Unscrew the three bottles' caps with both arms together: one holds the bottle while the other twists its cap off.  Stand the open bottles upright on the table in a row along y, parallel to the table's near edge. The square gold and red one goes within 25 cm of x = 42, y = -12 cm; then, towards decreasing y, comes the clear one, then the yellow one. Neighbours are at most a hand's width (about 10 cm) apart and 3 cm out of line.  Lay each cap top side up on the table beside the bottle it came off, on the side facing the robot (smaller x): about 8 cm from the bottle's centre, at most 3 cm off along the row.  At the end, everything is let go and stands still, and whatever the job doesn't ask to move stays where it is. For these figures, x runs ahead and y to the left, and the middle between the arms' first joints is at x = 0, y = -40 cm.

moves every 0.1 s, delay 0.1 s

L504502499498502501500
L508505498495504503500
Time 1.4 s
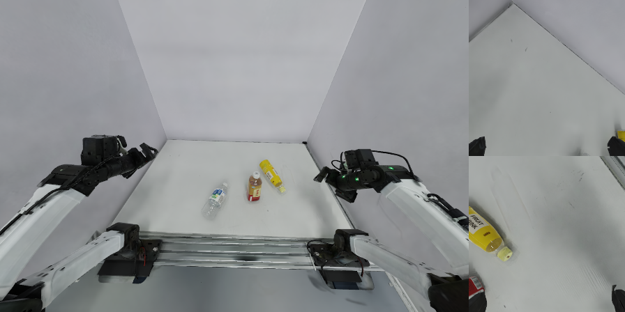C542 R603629347495588548581531450102 L411602361504549587581447526102

L517510496490509506500
L525512495486513509500
L531511493484517511500
L532508492485518512500
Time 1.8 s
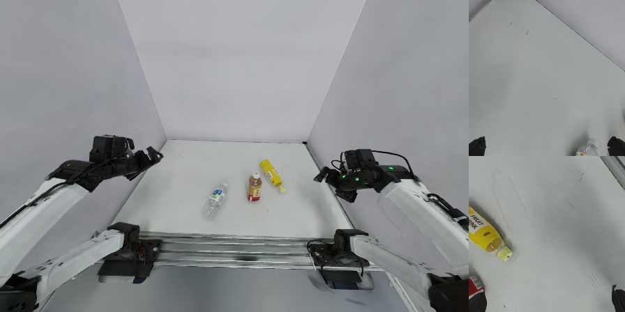C542 R603629347495588548581531450102 L416607361509560580585453525102

L532509491486518513500
L533511489486518514500
L535513489486518514500
L536513489486518514500
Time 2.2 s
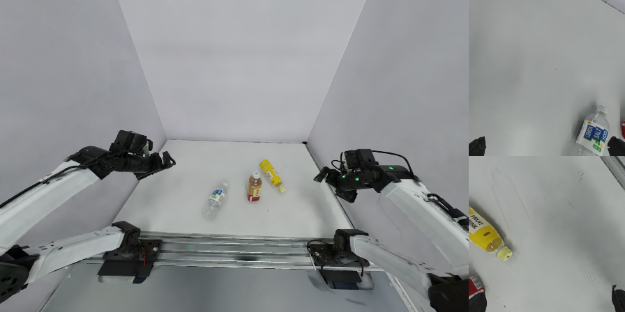C542 R603629347495588548581531450102 L428613359517574565593467514102

L524507493491512510500
L525507493492512509500
L527506492493512509500
L528504493494512508500
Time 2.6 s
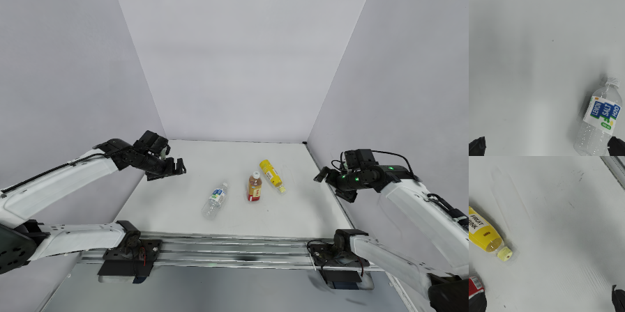C542 R603629347495588548581531450102 L437620357517584551597477506102

L532508493492512509500
L531510492492511509500
L533508493492511508500
L536511492491511508500
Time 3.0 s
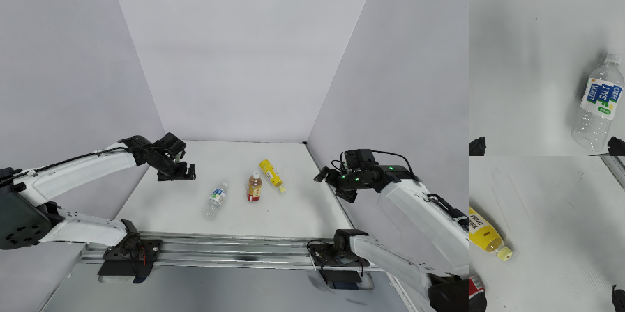C542 R603629347495588548581531450102 L447624355516590540599485494102

L536512491491510508500
L538512490490510508500
L540513488489510508500
L539513488488510507500
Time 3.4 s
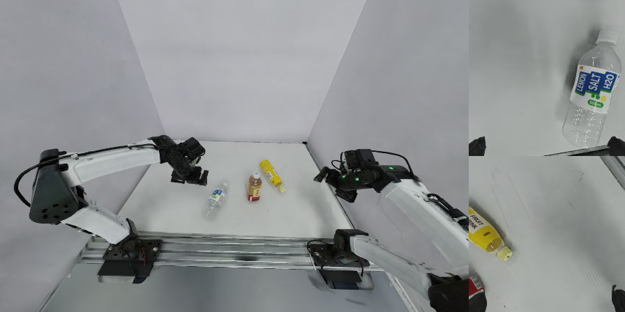C542 R603629347495588548581531450102 L460632353511596527598494482102

L537512487488510507500
L525507488491507504500
L521504487491507504500
L518502487492506504500
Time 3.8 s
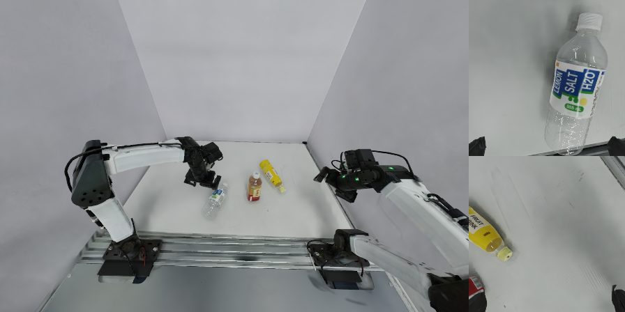C542 R603629347495588548581531450102 L471638352506598517597499474102

L520501489492507504500
L519503488492507504500
L514502488493507503500
L510500489494506503500
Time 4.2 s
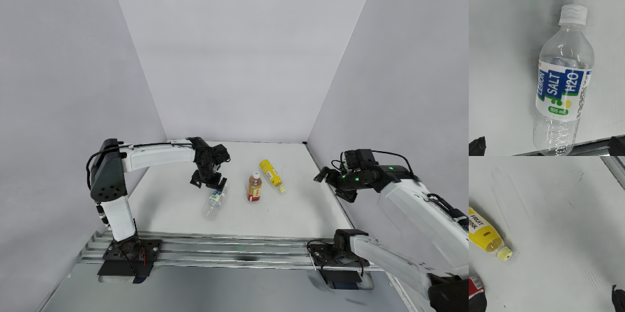C542 R603629347495588548581531450102 L477640351503599512595500470102

L508498490495506502500
L509498490495505502500
L509498490494506502500
L510499490494506503500
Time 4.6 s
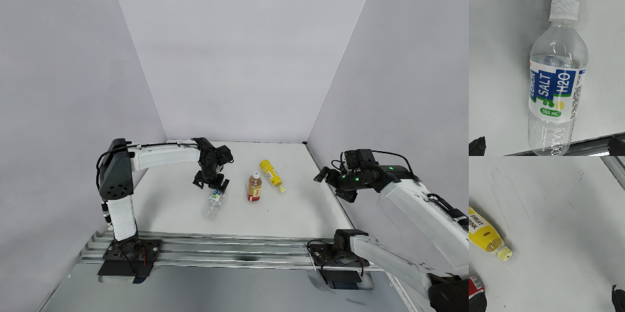C542 R603629347495588548581531450102 L479642351502600508595501468102

L508498490495505503500
L505497489496504502500
L502495489496504501500
L502494491497503501500
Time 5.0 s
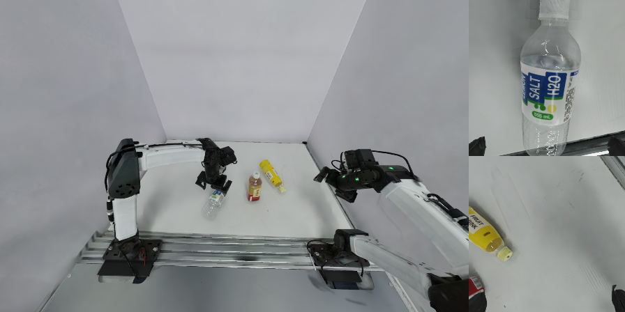C542 R603629347495588548581531450102 L481643350501600506594501465102

L502494492497503501500
L502494492498503501500
L501496493498503501500
L500499494
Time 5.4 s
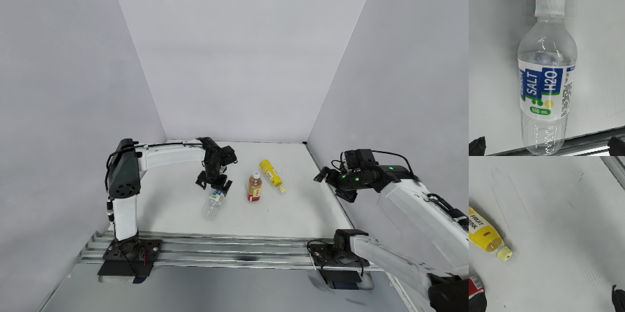C542 R603629347495588548581531450102 L482642349501600504593501464102

L499500497
hold
hold
hold
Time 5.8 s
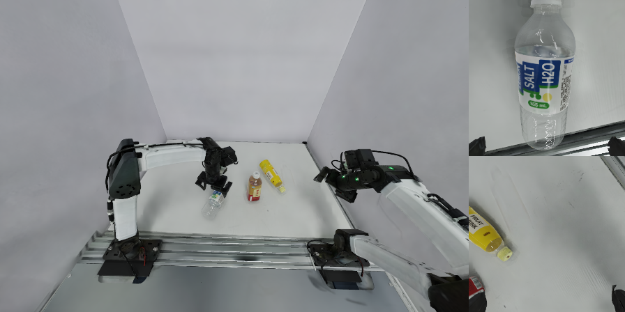C542 R603629347495588548581531450102 L482641348500600503593501462102

R500500500500500500460 L500507499
R500500500500500500460 L498514498
R500500500500500500464 L497528496500501499500
R500500500500500500489 L494541493
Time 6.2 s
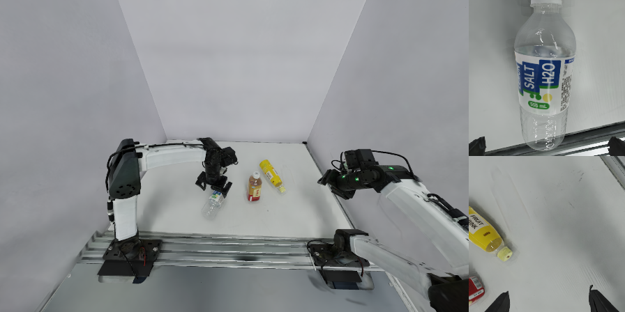C542 R603629347495588548581531450061 L481643348499600502593502462102

R500500500500500500493 L497547494
L502545498502501497500
L506540501503501496500
L506539502503501496500
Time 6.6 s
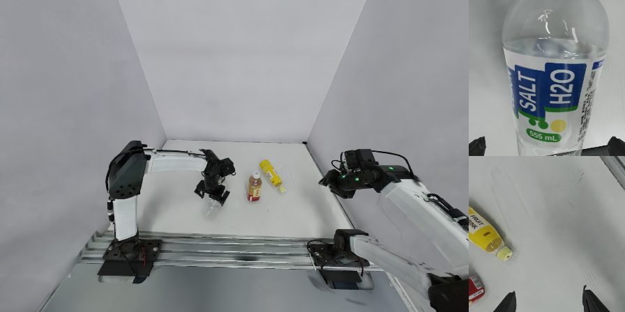C542 R603629347495588548581531450053 L478654345497600500592503462102

L504530502502500497500
L503520502
L503510502502500498488
L501507501501500499488
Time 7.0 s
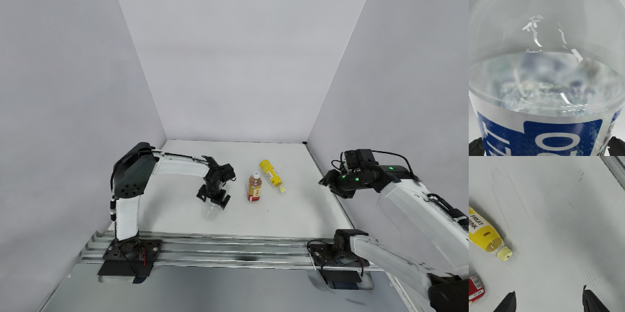C542 R603629347495588548581531450053 L480663346499600502592501461100

L498507499501500500492
L497507498
L497506498
L496505498
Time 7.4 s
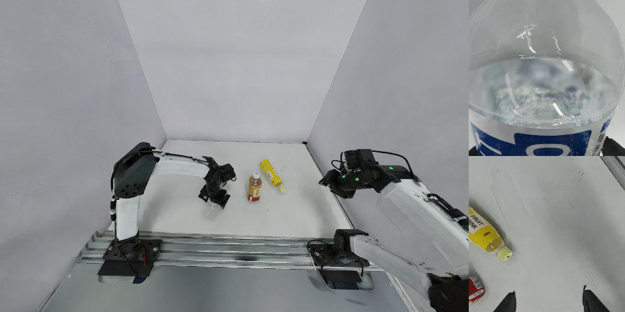C542 R603629347495588548581531450053 L481664346500600503592501461091

L498502500500500500460
L499501501500500500460
L500499501500500500460
L499499501501500500460
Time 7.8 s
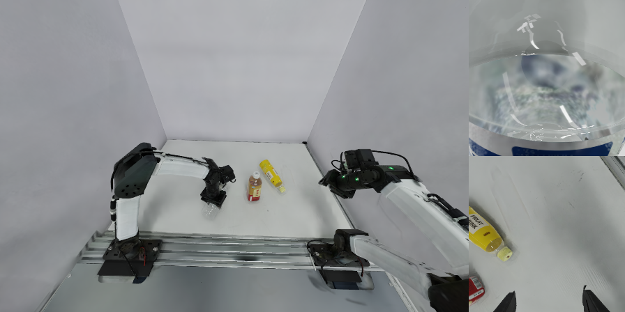C542 R603629347495588548581531450053 L480665345500600502592501461058

L499499501500500500460
L499499501500500500460
R497499501 L500494500
R495499501499498501500 L500489500
R482496503498495503500 L499479501502501498490
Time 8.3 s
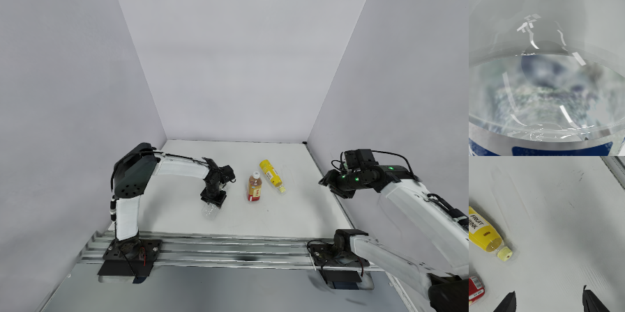C542 R603629347495588547581531451053 L480665345500600502592501461058

R472493506496492505500 L500469503503502496490
R460488508496489506500 L500463507507505491490
R455482510496488507500 L501460512511507486490
R466483507498492506500 L501468512510506487490
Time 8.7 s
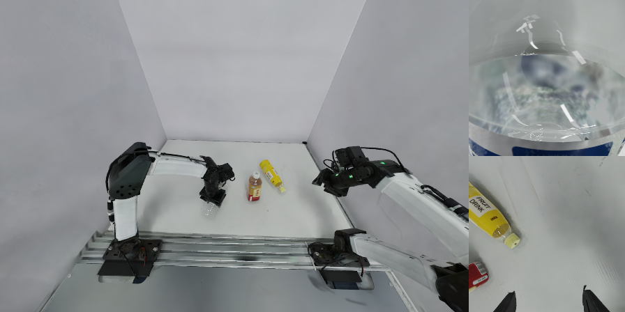C542 R595630347488590541585531458053 L480660345503600504591499458058

R466484505497492506500 L502477516513507487490
R464484504497492506500 L506482522515508486490
R469485503498493505500 L505487521513507488490
R463485503497492505500 L509481526517507486490
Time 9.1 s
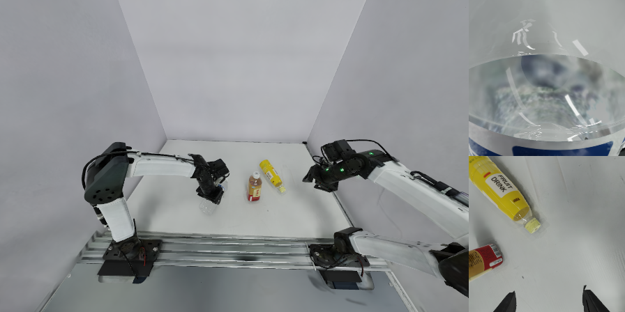C542 R584627349480592535588532465053 L480655346514598512587493450058

R463485502496492505500 L513478530520508483490
R468485503498494504500 L511481526517507486490
R464485503497493505500 L513480528519508485490
R463485501496493504500 L517478531521508485490
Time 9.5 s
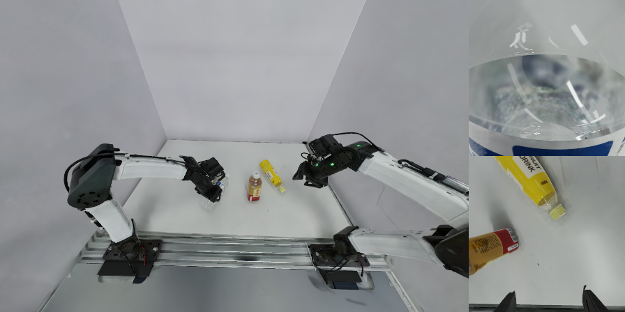C542 R573625349475592529590533473053 L481652350526594521581490443058

R468485502497494504500 L514481526519506487490
R464485501497493504500 L516478527521507486490
R463486499496494504500 L518476529523507485490
R468486500497495503500 L515478526521506486490
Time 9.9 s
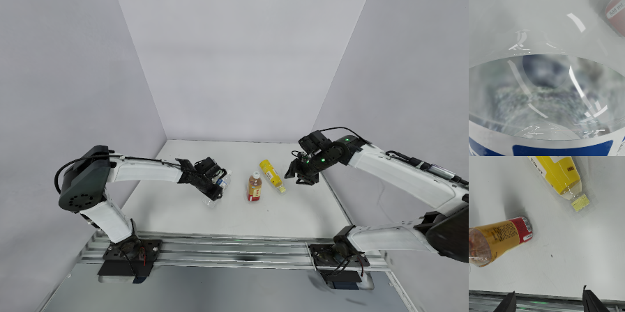C542 R563622350471593523591534478053 L483651354536588531575491435058

R463486499497494503500 L517476527523506486490
R464487498496494503500 L520474528525507485490
R469487498497495503500 L518474526522505486490
R464486498496494503500 L520472524524506485490
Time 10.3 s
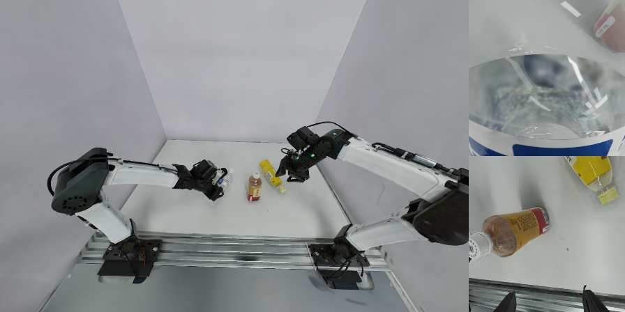C542 R552620350468593518592535484053 L486651357546580540569496428058

R463487497495494502500 L522470524526507484490
R468487498496495502500 L520471521523505486490
R464488496496495502500 L521470519524505485490
R465488495495496501500 L525468517526506484490
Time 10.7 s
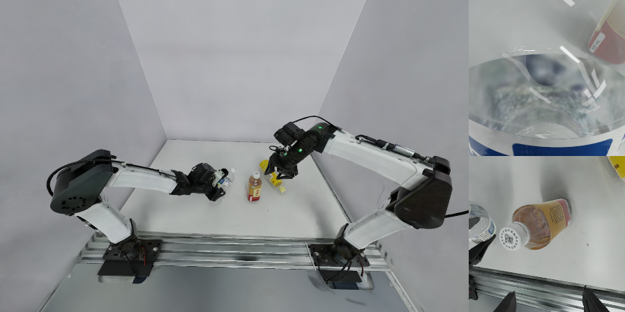C542 R542617350466593513593536489053 L488651359553571546564502423058

R470487496496496502500 L522472513523505486490
R465488495496496502500 L525474506524507486490
R469491494495496501500 L527475503524507485490
R470489495496497501500 L524479501522506486490
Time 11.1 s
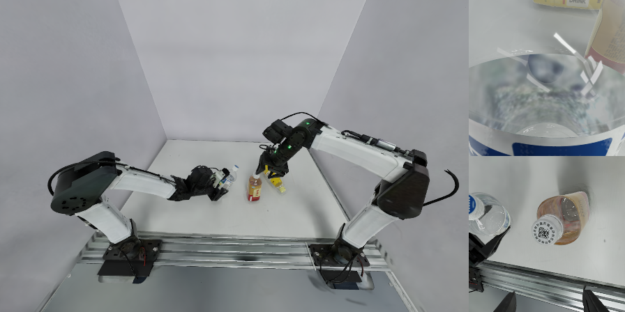C542 R532615349465593507593536493053 L493647361563556554559511420058

R470491494496496501500 L523480496520506487490
R477493494495498500500 L523475496518505486490
R479492495496498500500 L522474494517504486490
R482493494496499501500 L519477495514503487490
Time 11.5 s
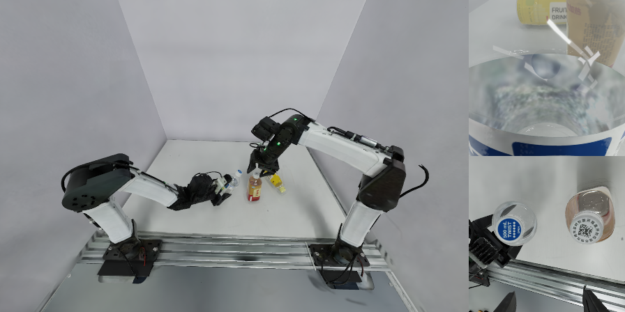C542 R524613349464593504593536495053 L496648357569546556554519418058

R486495494497499500500 L515479496512502489490
R490495494 L512479500510501490490
R490495496 L511480500509501490490
R490496496498499501500 L510482499508501491490
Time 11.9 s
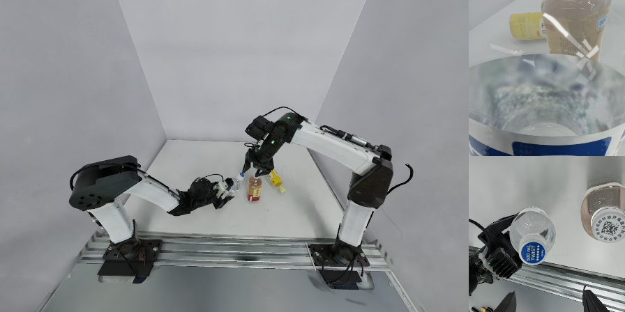C542 R519613348464593501593536496053 L500647354574537556551523417058

R489496497 L509484497507501492490
R488496497 L509485495507501492490
R490496496498500501500 L508484498506500492490
R493496496 L507485500505500493490
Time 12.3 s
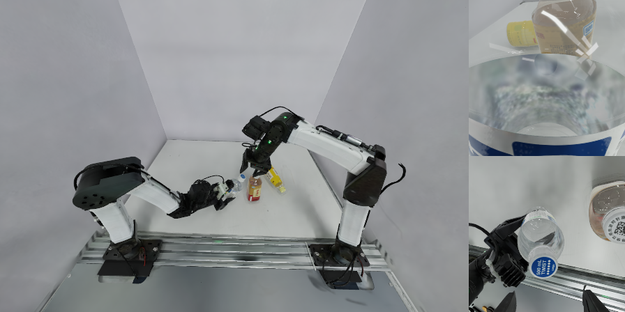C542 R516613348464593500593536496053 L502646352576534555549525417058

R496496497 L505485503504499493490
R497496497 L505485504504499494490
R497496497 L505485503504499494490
R497496498 L504486503504499494490
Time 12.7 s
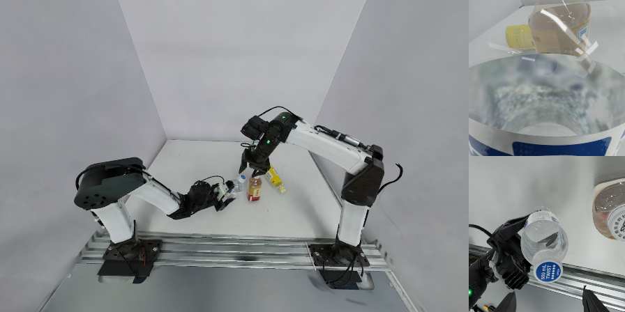C542 R515612347464593500593536496052 L502646351577532555549525417058

R498498498 L504488503503499495490
L503491502502499496490
L502495501
L502497500
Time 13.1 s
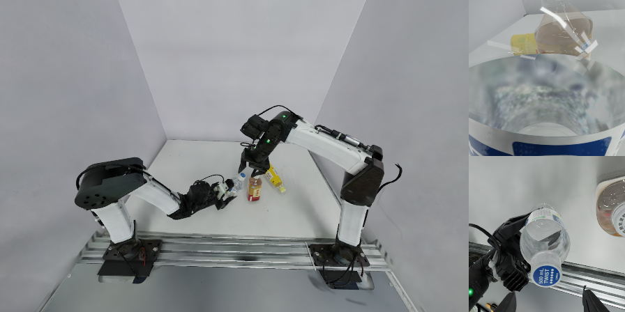C542 R515611347463593499593536495052 L503643352578527557551526418058

L501500500
hold
hold
hold
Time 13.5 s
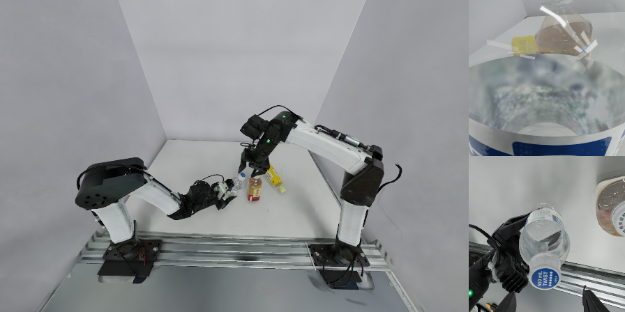C542 R515612347463593499593536495052 L503643352578527557551526418058

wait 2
R495509504
R489517507
R487522507
R486525506
R490518503500500500491
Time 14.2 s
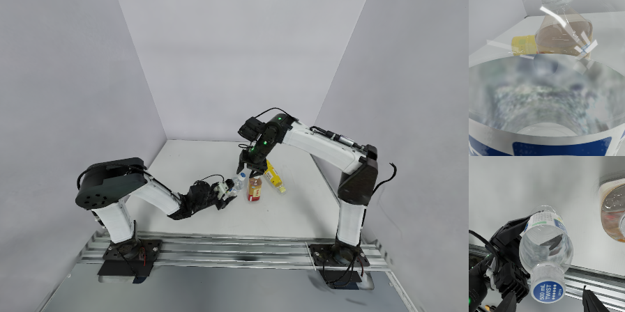C542 R513615348464593498593536495052 L503643352578527557551526418058

R493510503501500501491
R495504504501500501494
R497503504
R498503503
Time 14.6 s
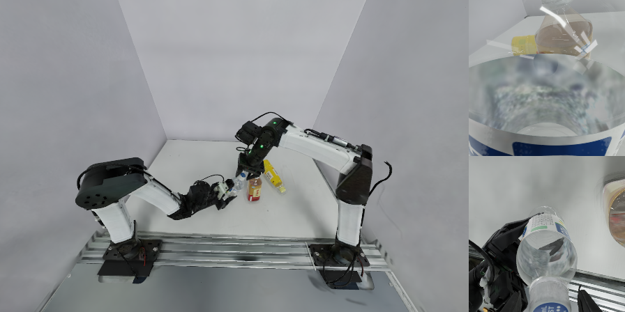C542 R511618348465594498594535496044 L503643352578527557551526418058

R498502503
R499502503501500501460
R500502502501500501460
R500502501501500500472
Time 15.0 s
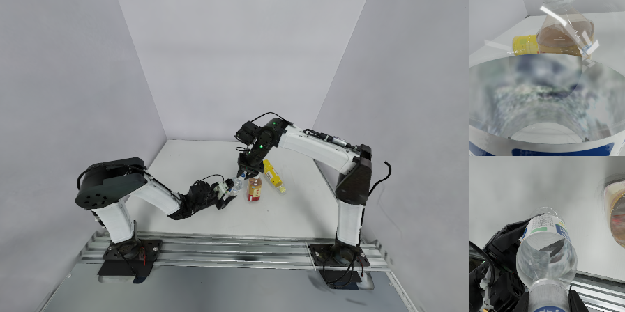C542 R511618348464593498593535496029 L503643352577527557552526418058

R500500501501500501472 L501498500
R500498501501500501472 L502495500
R500498501510479500490 L502496500
R501497501519457500490 L502495501
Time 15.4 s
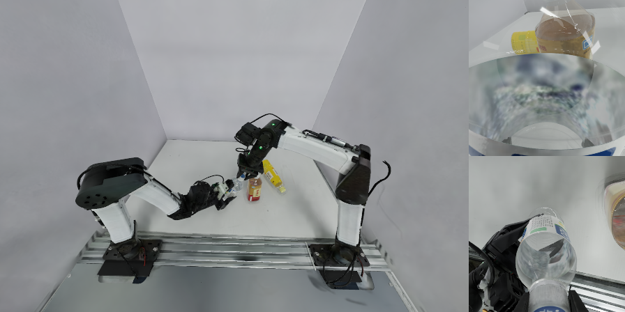C542 R511619348465593498593535497028 L502644352577529557552526418058

R501497501528437499490 L502495500
R501496501533426498490 L502495500
R501496499535420498490 L502494500
R501496500536418498490 L502494500
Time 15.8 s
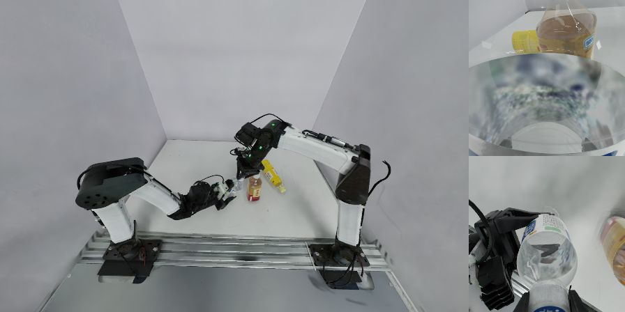C542 R511620349466594499582530549028 L502644352576529558552526418058

R502495500536417498490 L502495500
R501495500536416498490 L502495500
R501495500536415498490 L502495500
R501495500536415498490 L502495500
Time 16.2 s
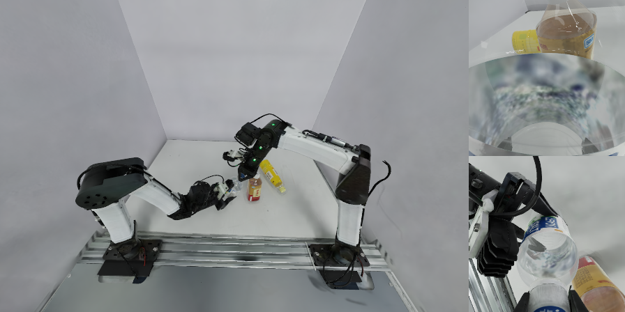C542 R511620350466594502524506597028 L502645352576529558552526418058

R500494499537414499490 L503493500501501497490
R500494499537413499490 L503492500502501497490
R499495499537412498490 L503491500502501497490
R499496498537411498490 L503492500501501497490
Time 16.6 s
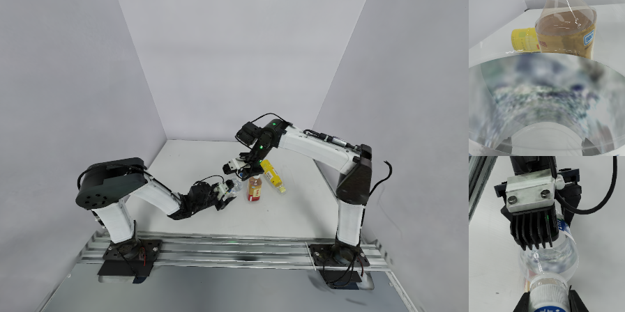C542 R511619351465593505453478585028 L502645352576530558552526418058

R502493498528433498490 L503493500
R504488498519454499490 L502494500
R511472497511473499490 L502494500
R518456496505485499490 L502495500
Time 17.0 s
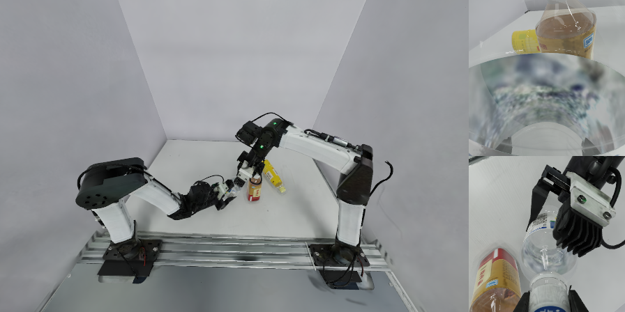C542 R510617351462592506415463537028 L502644352577528558552526418058

R518462495502492499490
R516479496500496497490 L495512499498499505490
R515501495497498494490 L492520499496498508490
R512505494496498494490 L491520500496497508490
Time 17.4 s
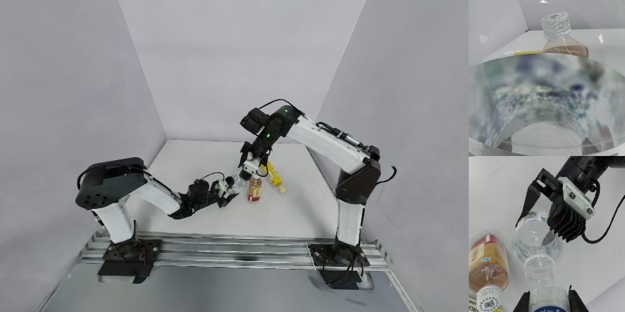C542 R511606351458590508414457527028 L505638352580519556551525418058

R510503496497499496490 L491520500496497508490
R508502497497499497490 L491519500496497507490
R507501498498499498490 L493515500497498506490
R504500499 L494511500498498504490
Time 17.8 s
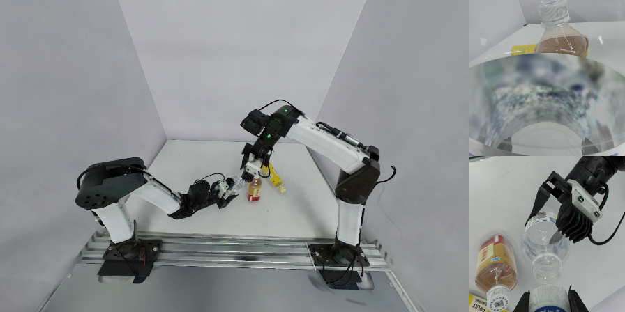C542 R513607350461592506412461527028 L505640352580523556551525418058

R501499499 L495508500499498503490
R499498499 L496504500
R498499499 L498502500
hold
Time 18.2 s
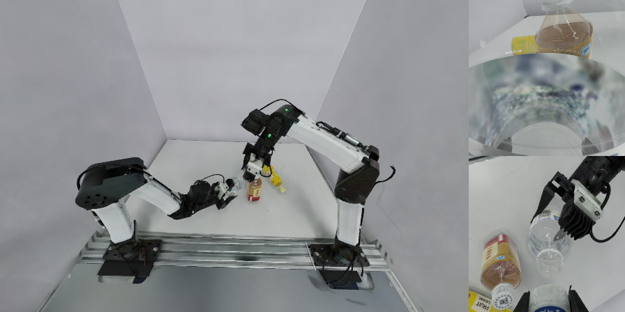C542 R515607350462592505411462527028 L503643352578527557551526418058

hold
hold
L501499509499501496490
L501499519498501493490
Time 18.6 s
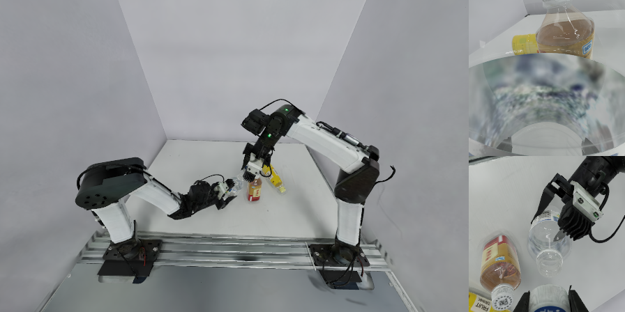C542 R515607350462592504411462527028 L503643352577527557551526418058

R499501501500501500490 L502499534497500489490
R499501502 L503501545496500486490
R498502502500502500490 L507499549496502484490
R498502502 L512491534499504485490
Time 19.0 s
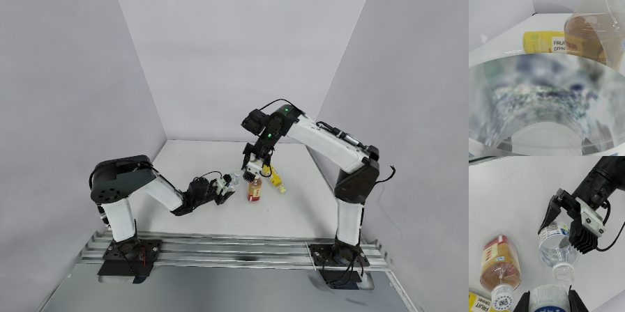C542 R514607350462592504411462527028 L500646362576526559556520419058

R496506505500505500490 L514485533501505484490
R494509507500508500490 L513484535502505484490
R493513510500511499490 L513487544501505484490
R495513508501509499490 L507491538501503488490
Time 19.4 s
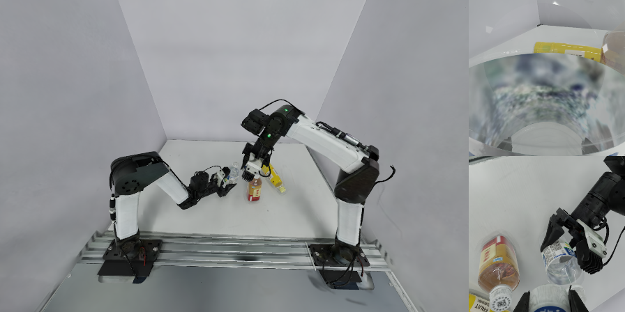C542 R514607350461592505413461529028 L502645372579517559557512419058

R494514510501511498490 L506492537501504488490
R493516512501512498490 L507492536502505489490
R492515514502514498490 L509493543502505488490
R494514512502512498490 L505495536501504490490
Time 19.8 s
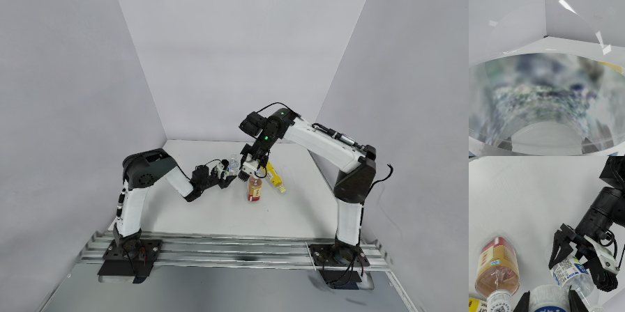C542 R513610353462592508415462537028 L502643384580509559558507419058

R494517511501513497490 L503498538502504491490
R493517511501513498490 L504500537502506491490
R491518511501514498490 L505502540503506491490
R492516509501511498490 L503503531502506493490
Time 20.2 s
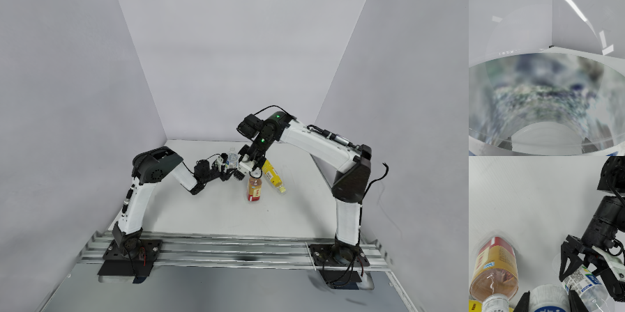C542 R511613356464593511419463545028 L503643396581502558558503419058

R492516510502512498490 L500509523502506495490
R492515510502512498490 L501512516502507496490
R493515510502512498490 L502515514503507496490
R493515509501511498490 L502517512502506497490
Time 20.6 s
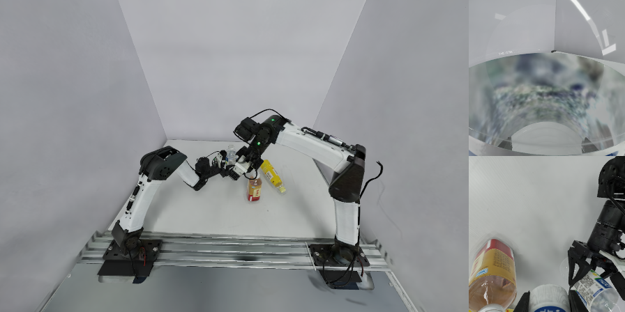C542 R510616358466593514423463552028 L502645403582499557557501418058

R495512507501509498490 L500510509502505497490
R495512506501508498490 L499505507503504497490
R495511506502508498490 L499502505503503497490
R494511506502509498490 L500503505503503498490
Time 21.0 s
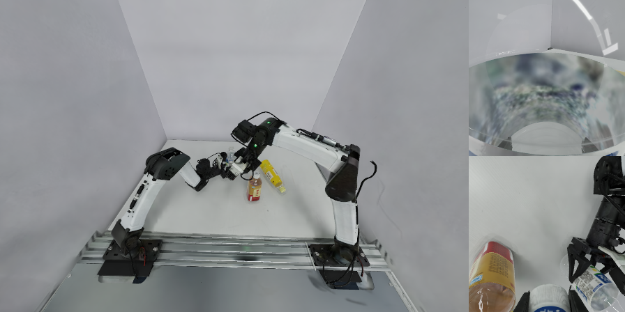C542 R509620360468593516427465558028 L503649405584498554554500416058

R494511507502509498490 L499507505502502498490
R494511507502509498490 L499508505502502499490
R494510507502509499490 L499508506
R495506506503507499490 L499506506
